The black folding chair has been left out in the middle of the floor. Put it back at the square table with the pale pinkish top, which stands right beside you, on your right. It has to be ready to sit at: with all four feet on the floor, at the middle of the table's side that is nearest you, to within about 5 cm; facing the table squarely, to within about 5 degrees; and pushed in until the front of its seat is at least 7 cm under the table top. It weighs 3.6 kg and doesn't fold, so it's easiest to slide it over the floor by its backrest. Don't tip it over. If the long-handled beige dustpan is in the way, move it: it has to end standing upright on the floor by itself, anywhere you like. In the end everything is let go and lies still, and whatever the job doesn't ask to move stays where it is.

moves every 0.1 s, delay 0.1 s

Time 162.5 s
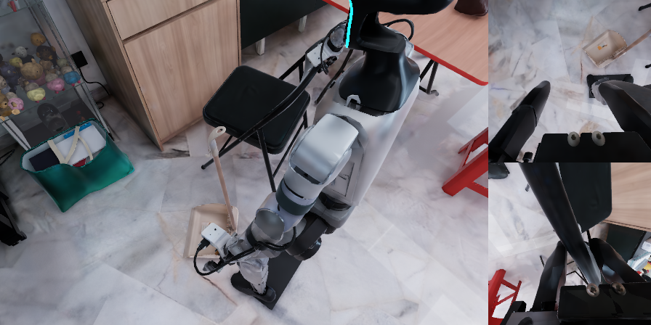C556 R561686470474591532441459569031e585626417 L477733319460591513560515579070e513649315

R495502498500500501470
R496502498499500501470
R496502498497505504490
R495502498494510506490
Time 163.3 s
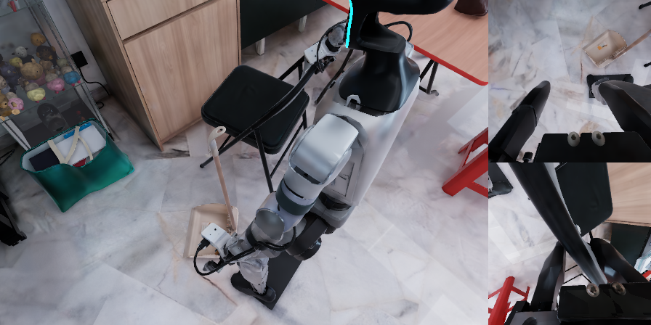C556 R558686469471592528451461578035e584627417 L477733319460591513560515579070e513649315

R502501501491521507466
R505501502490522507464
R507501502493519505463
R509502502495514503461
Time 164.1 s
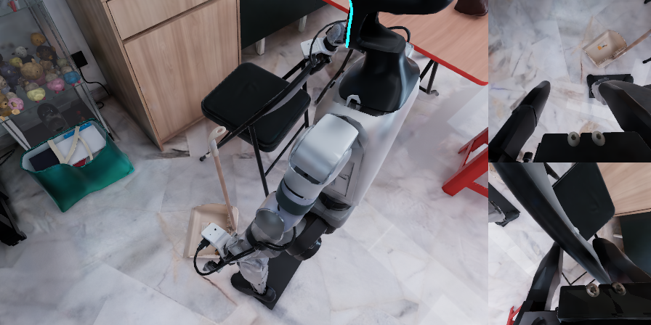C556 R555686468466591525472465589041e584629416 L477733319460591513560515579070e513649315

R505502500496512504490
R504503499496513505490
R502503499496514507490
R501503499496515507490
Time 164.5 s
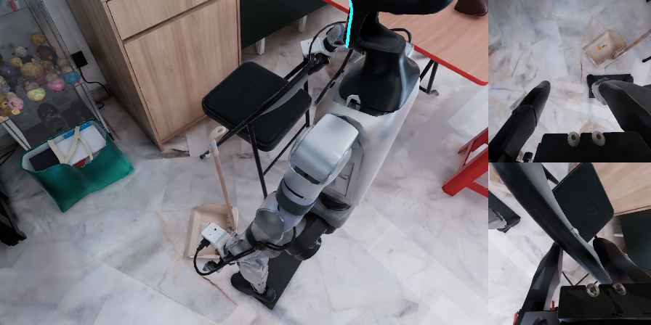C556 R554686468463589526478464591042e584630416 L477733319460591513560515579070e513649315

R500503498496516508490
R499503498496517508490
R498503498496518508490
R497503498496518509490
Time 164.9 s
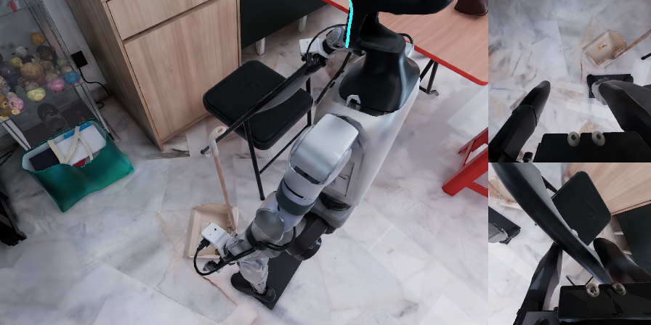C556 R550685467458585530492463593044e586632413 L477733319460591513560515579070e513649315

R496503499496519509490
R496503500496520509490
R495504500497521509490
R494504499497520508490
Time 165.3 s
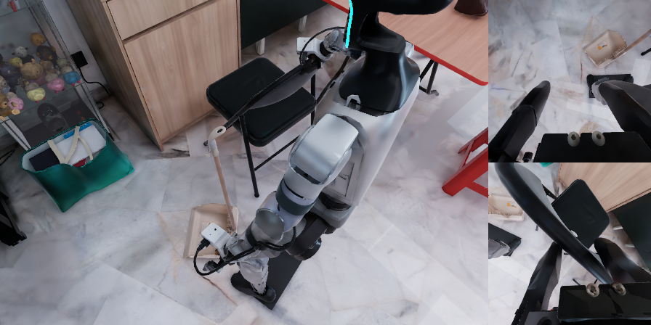C556 R547685467456582537510463593046e586634411 L477733319460591513560515579070e513649315

R496505499497520506490
R496506499497520506490
R499506499497515504490
R500506499497515503490
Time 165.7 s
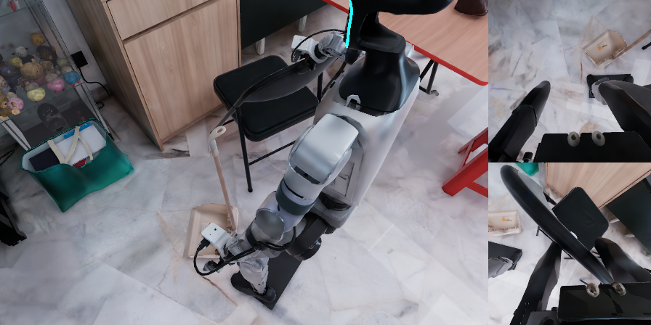C556 R544685468458579545527463589047e584637410 L477733319460591513560515579070e513649315

R500507499497515502490
R501507499497513502490
R502507499497514501490
R503507499497516501490
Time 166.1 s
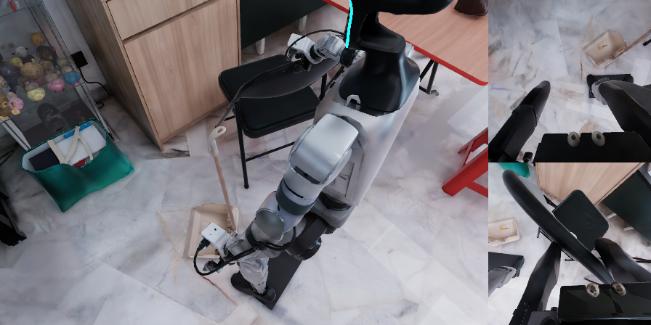C556 R542685469461578549536464586047e582639409 L477733319460591513560515579070e513649315

R504507499497514501490
R505507499497514500490
R505508499496514499490
R505508499496513499490
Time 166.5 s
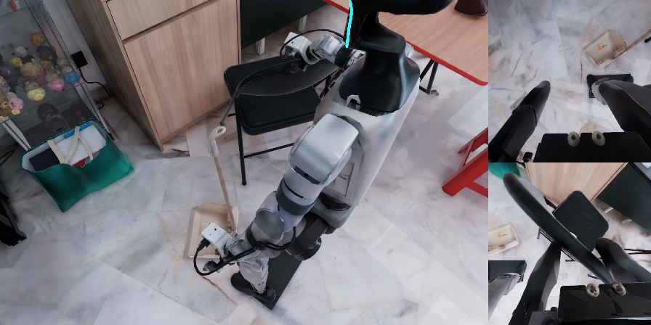C556 R540684469466578553546465581048e579640409 L477733319460591513560515579070e513649315

R506508500497514499490
R500500500500500500460
R500500500500500500460
R505501493500497499460
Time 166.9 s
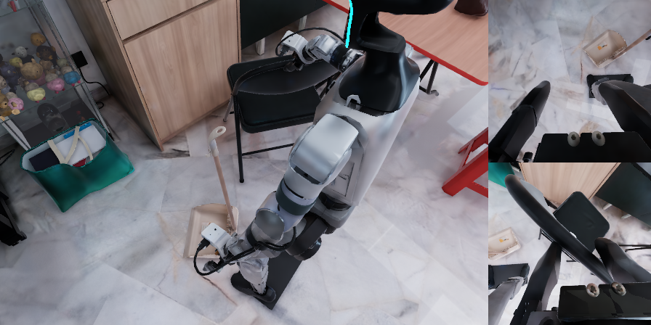C556 R539684470466577553549466580045e577641409 L477733319460591513560515579070e513649315

R504502494500501499460
R503502495499500499460e503502497
R502503498499501499460
R502503498
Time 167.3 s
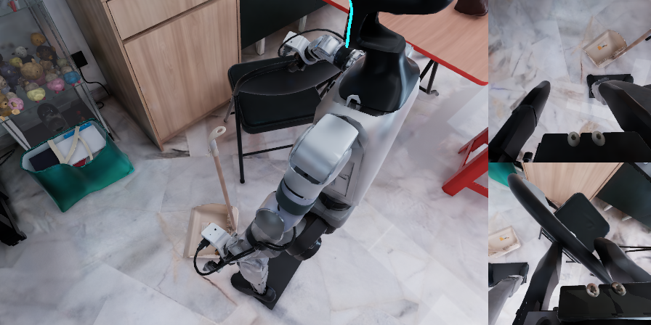C556 R540684469466577554549466580044e578641408 L477733319460591513560515579070e513649315

R502506498497504498490
R502509498496507496490
R502509499496508496490
R503508499497507496490
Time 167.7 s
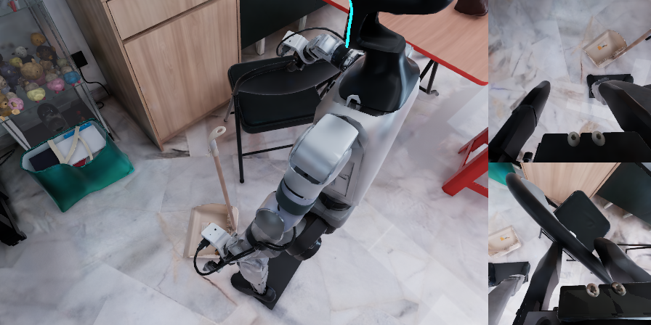C556 R538684469469579553551467579044e576641409 L477733319460591513560515579070e513649315

R505508498497508496490
R505508498497510495490
R506508499497511495490
R508508499497511495490
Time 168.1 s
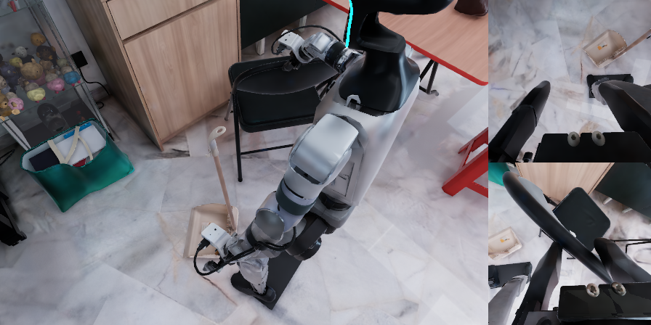C556 R536684469474580554556467576045e572641410 L477733319460591513560515579070e513649315

R509508499496511495490
R510508499496512495490
R511508499496513495490
R513508499496513494490
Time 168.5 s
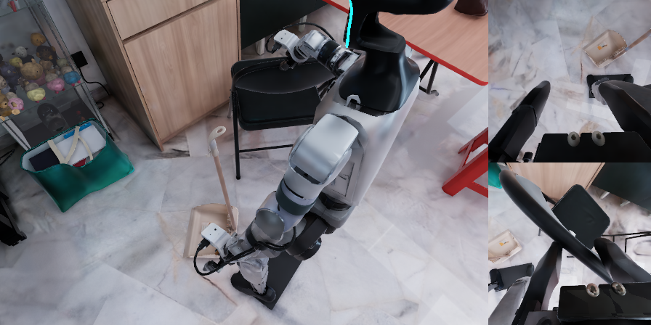C556 R535684470479581555561467572045e568641410 L477733319460591513560515579070e513649315

R514508499496513495490
R515508498496513495490
R516508498496512495490
R517508498495512494490
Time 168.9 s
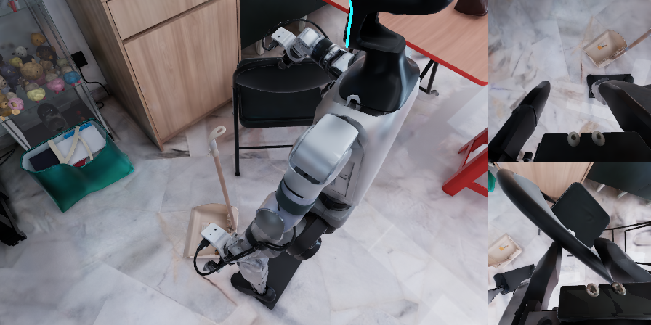C556 R535684471487582556569467565045e563640411 L477733319460591513560515579070e513649315

R517508498495512494490
R517508497495512494490
R518509497496512495490
R518509497496512494490
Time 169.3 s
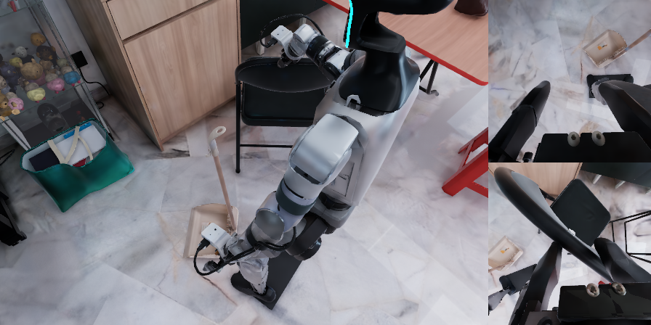C556 R536684472493583555575468558045e559638412 L477733319460591513560515579070e513649315

R518508497496512495490
R500500500500500500490
R500500500500500500490
hold
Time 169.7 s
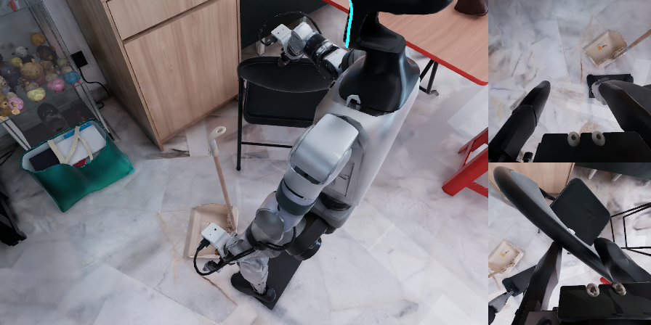C556 R536683473495583556577467555045e558638412 L477733319460591513560515579070e513649315

hold
hold
R500501499500499499514
R500501499500499499512
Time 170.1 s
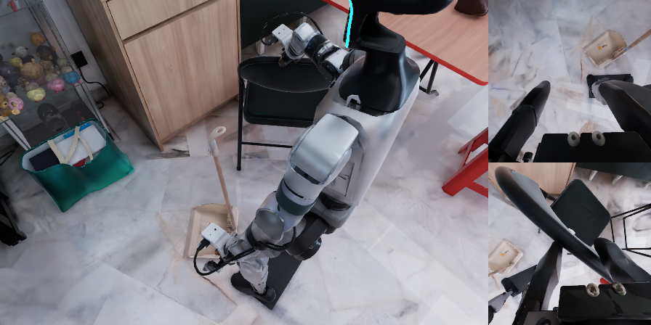C556 R536683473495583555576467556045e559638412 L477733319460591513560515579070e513649315

R500501499500499499510
R497499500
R497498501
R497498501
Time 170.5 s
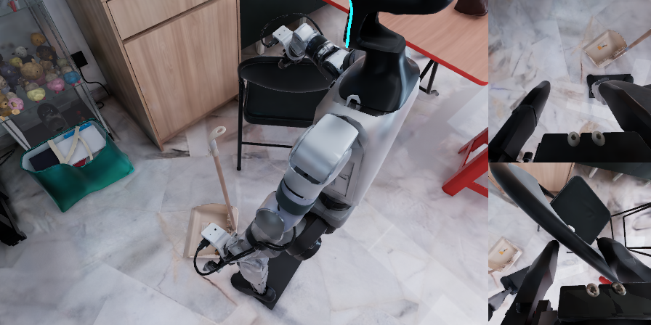C556 R537684472496584554576467556055e559638412 L477733319460591513560515579070e513649315

R502502502499499499509
R506506504497500498509
R510510506496500496505
R510509506497500496500
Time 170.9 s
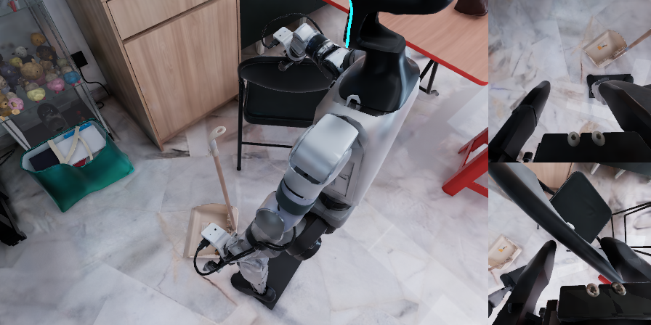C556 R539686472498586551575467557064e559637413 L477733319460591513560515579070e513649315

R513507504496499495500
R515505503495499494500
R516504502495499494500
R510502502498500496460
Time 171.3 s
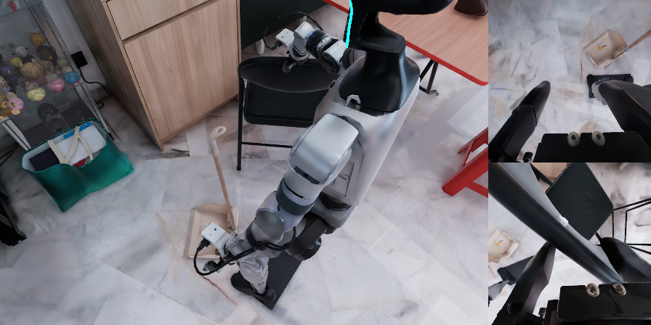C556 R543689473502589546573467560064e558634415 L477733319460591513560515579070e513649315

R504499502500500498460
R499499500500500500460
R499500499500500500460
R498500500500500500460
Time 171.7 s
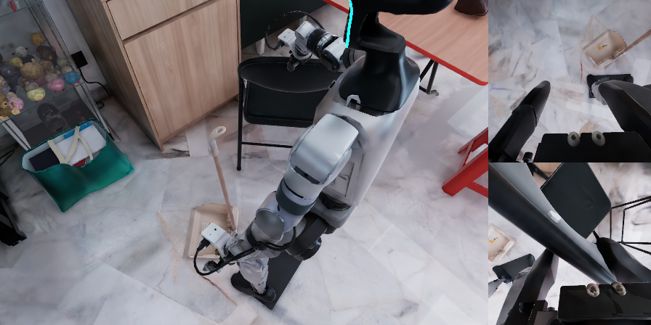C556 R545689474504589546572465560052e558633416 L477733319460591513560515579070e513649315

R498499500
R499500500500502500490
R500500500500503501490
R501500500500505501490
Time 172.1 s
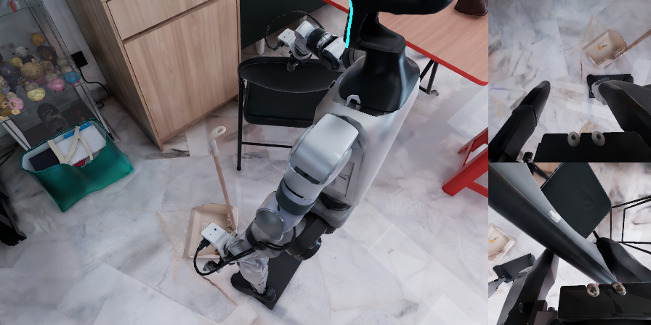C556 R545689473505589546572465560052e558632416 L477733319460591513560515579070e513649315

R502499502501506501490
R504499503501507501490
R505499503501508501490
R507499503502508501490
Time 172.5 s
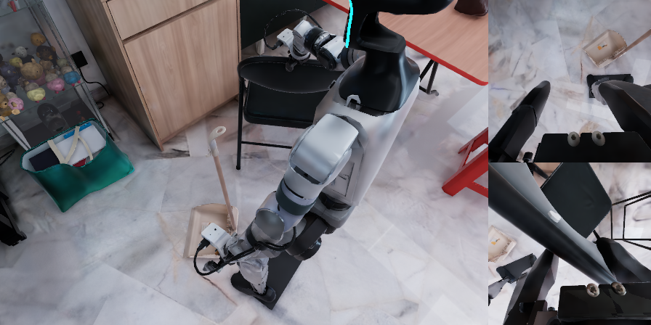C556 R544689473507589545575466556052e556632417 L477733319460591513560515579070e513649315

R508499503502508501490
R508499504502508502490
R509499504501508501490
R509499504501508501490
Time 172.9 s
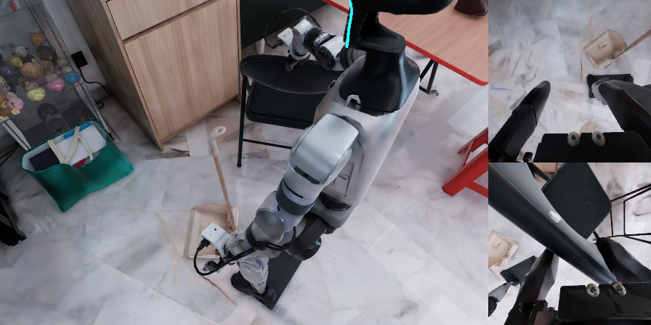C556 R545688473509589545579466551052e555631417 L477733319460591513560515579070e513649315

R510499504502508501490
R510499504502508501490
R511498505502508501490
R511499504502508500490
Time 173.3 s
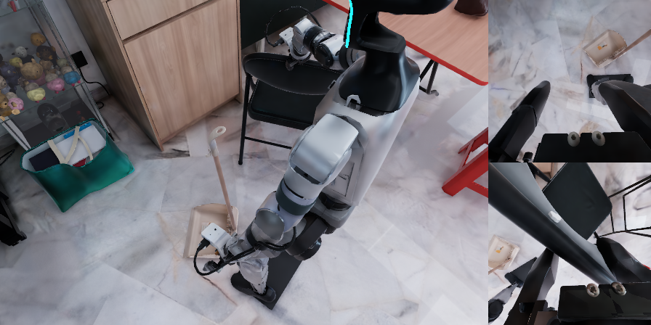C556 R545688473511588545582467546052e555631417 L477733319460591513560515579070e513649315

R511499505502508500490
R512498505502508500490
R512499504502508500490
R513498505502507500490
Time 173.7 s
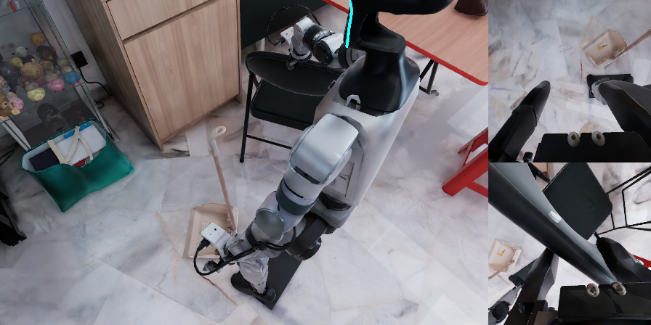C556 R546688474513588545585467541052e554630417 L477733319460591513560515579070e513649315

R514498505502508500490
R514498505502507499490
R514498505503507499490
R515498505503507499490
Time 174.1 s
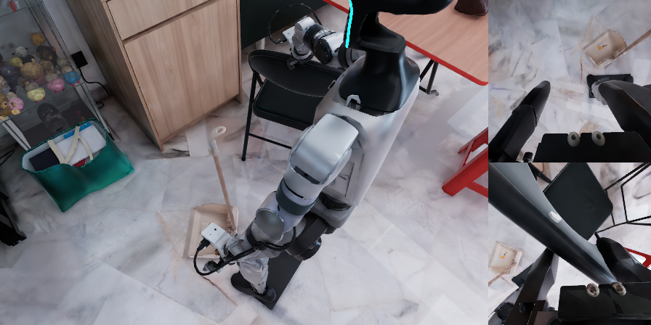C556 R548688474515588544588468535052e554630418 L477733319460591513560515579070e513649315

R515498505503508499490
R515498505503508499490
R515498505503508499490
R515498505503507499490
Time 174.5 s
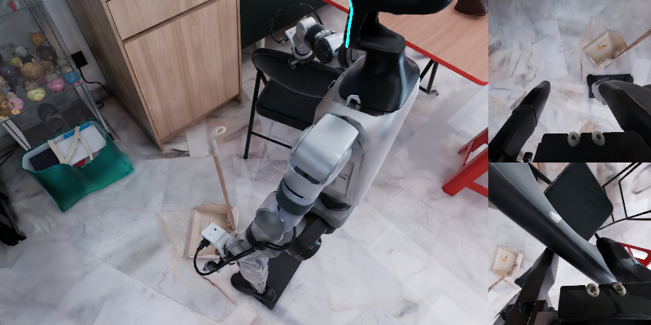C556 R549688474517588544590468530052e555630418 L477733319460591513560515579070e513649315

R516498505503507499490
R516497505503507498490
R516497505503508498490
R516498506503507498490
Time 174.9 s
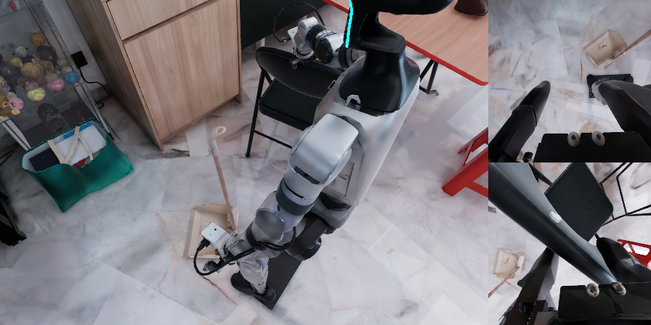C556 R550688474518588544591468526052e555630418 L477733319460591513560515579070e513649315

R517498506503507498490
R517497506504507498490
R518497506504508498490
R518497506504508498490
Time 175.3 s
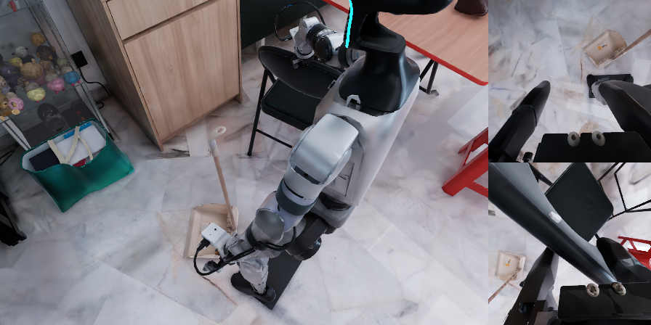C556 R552688474520588543593469521052e555629418 L477733319460591513560515579070e513649315

R517497506504507498490
R517497506504507498490
R518497506504507498490
R518497506504507498490
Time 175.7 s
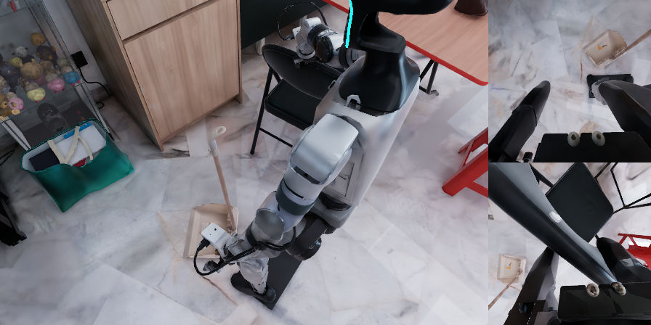C556 R554688474522588543594469516052e556630418 L477733319460591513560515579070e513649315

R516497506504506498490
R514497505503505498490
R513497505503504497490
R512497505503503497490
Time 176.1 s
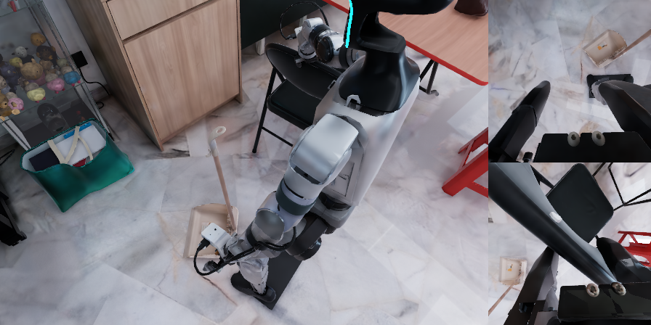C556 R555688474523587543594469512052e556630418 L477733319460591513560515579070e513649315

R512497505503503497490
R512497505503503497490
R511497505503502497490
R509497505503502498490
R508497504502501498490
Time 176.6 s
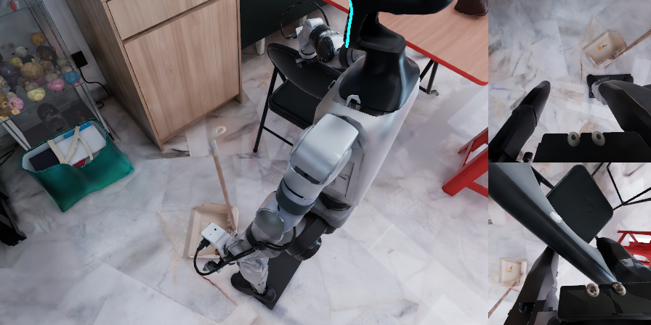C556 R556688474524587543594469511052e557630418 L477733319460591513560515579070e513649315

R507498503
R507497504502501498490
R507497504502501498490
R507498503
R507498503
R507497504
R507497504
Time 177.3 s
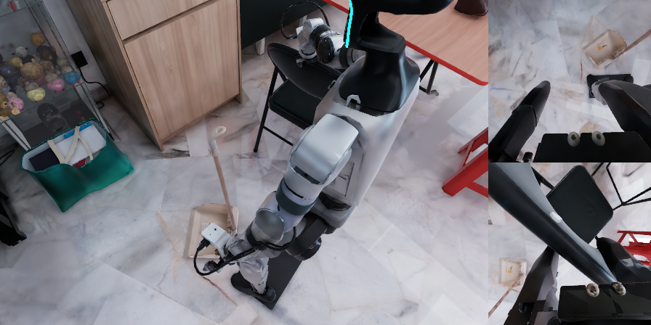C556 R556688474524587544594469511052e557631418 L477733319460591513560515579070e513649315

R507498503
R506498503
R506498503
R506498503
R506498503
R506498503
R506498503
R506498503
R506498503
R506498503
R507498503
R508498503502502498490
R510498503502503498490
R512498504503504498490
R513498503503505499490
R513498503503505499490
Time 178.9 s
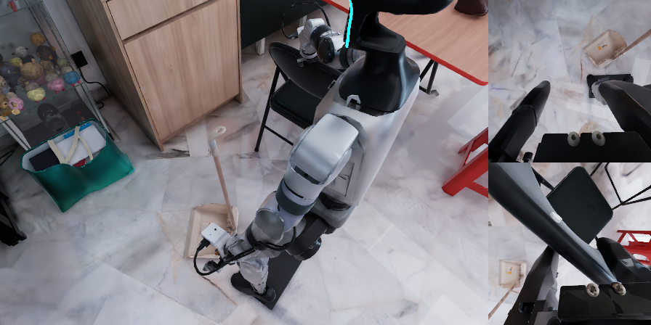C556 R557688475525586544594468509053e557631418 L477733319460591513560515579070e513649315

R511497503502504499490
R509498502502503499490
R506498502
R507497502502503499490
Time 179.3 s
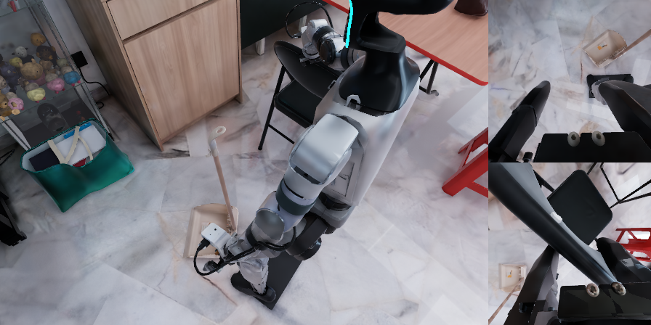C556 R560688475527585544595468505053e558632417 L477733319460591513560515579070e513649315

R508498502501504499490
R508498502502503499490
R508498502502503498490
R509497503502503498490
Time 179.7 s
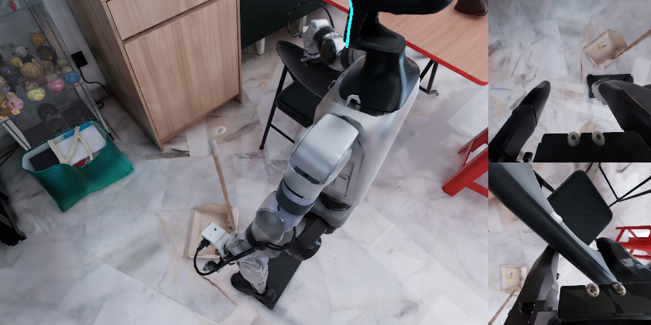C556 R561688475528585544595468502053e559632417 L477733319460591513560515579070e513649315

R507498502502503499490
R508498502502503499490
R510498503502504499490
R509498503502503498490
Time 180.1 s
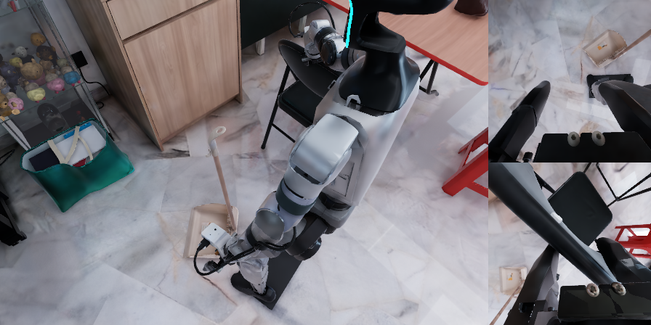C556 R562688475529585544595468499053e559632417 L477733319460591513560515579070e513649315

R508498502502503498490
R508498502502503498490
R508498502502503499490
R507498502502502499490
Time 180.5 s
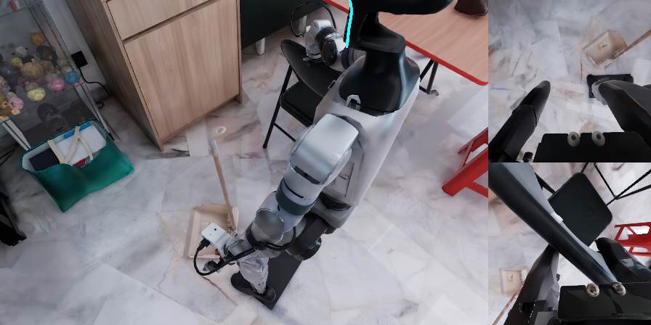C556 R563688475530585544595468497053e559632417 L477733319460591513560515579070e513649315

R506498502
R505498502
R503498502
R503498502
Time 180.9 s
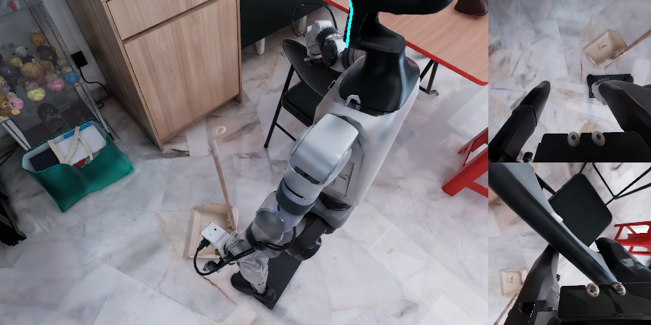C556 R564688475530584544595468496053e560633416 L477733319460591513560515579070e513649315

R504498502
R503498502
R503498502
R503498502
R503498502
R503498502
R503498502
R503498502
R499500500501493499518
R496501498501485499518
R494494497500484499514
R486488495498487501500
